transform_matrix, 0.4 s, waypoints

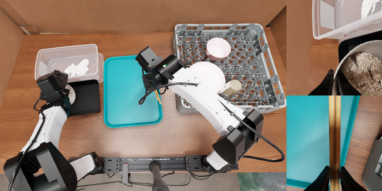R 341 -10 175, 29 7 -95, 26 -97 1, 13. L 333 460 134, 47 62 -62, 1 -71 -70, 7. Camera 69 36 792, 33 0 -95, -2 -100 -1
right matrix: 0.922 0.255 0.292 0.341 0.247 -0.967 0.065 -0.010 0.299 0.012 -0.954 0.175; gripper: 0.013
left matrix: 0.880 0.012 0.474 0.333 -0.327 -0.710 0.624 0.460 0.344 -0.705 -0.621 0.134; gripper: 0.007

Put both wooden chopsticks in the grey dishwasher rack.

right matrix: 0.914 0.273 0.300 0.349 0.256 -0.962 0.098 -0.066 0.316 -0.013 -0.949 0.206; gripper: 0.000
left matrix: 0.920 -0.071 0.385 0.322 -0.356 -0.565 0.745 0.456 0.165 -0.822 -0.545 0.124; gripper: 0.000
